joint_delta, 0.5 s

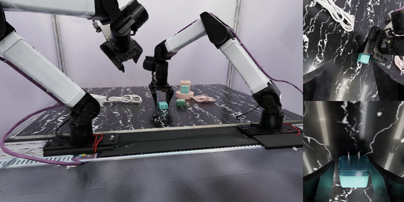R joints 45 132 105 -57 6 42, 310 11 17, 15 1 -99, 4 -100 -1, 54. L joints -62 50 50 -51 -53 -82, 205 165 219, 88 4 -47, 32 -78 54, 59. Camera -484 163 282, 95 -12 -30, -13 -99 0

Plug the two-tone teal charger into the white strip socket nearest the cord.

R498493513481494503446 L400602447654409371501
